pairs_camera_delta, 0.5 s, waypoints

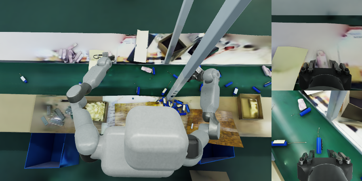R 381 -113 1385, -39 -4 92, 60 -77 21, 42. L -229 -309 1486, -2 -43 90, 100 -4 1, 49. Camera 1336, -1 -30 -95

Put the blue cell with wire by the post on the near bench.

R: position x=-33 y=-5 z=+49 rotation rx=+0.4 ry=-1.1 rz=+1.4 grip=-1 | L: position x=+0 y=+0 z=+0 rotation rx=-0.3 ry=+0.0 rz=+0.0 grip=+1
